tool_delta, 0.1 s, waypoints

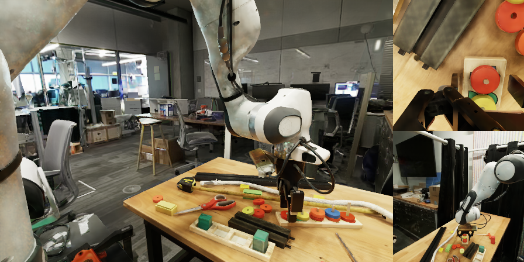R 250 357 552, 0 100 0, 7 0 100, 59. Camera 387, 0 20 98, 100 2 0

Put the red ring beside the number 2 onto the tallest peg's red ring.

R500504502499499500493
